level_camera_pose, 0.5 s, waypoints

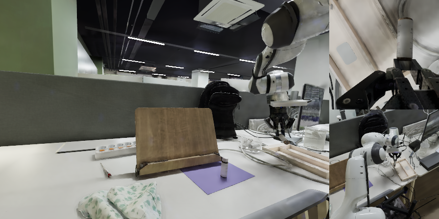R 644 173 703, 8 98 -17, -94 13 31, 22. Camera 305, 0 10 100, 100 -5 0
R661543426508598483406513531022

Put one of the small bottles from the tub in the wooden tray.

R670547413517591461402515492000
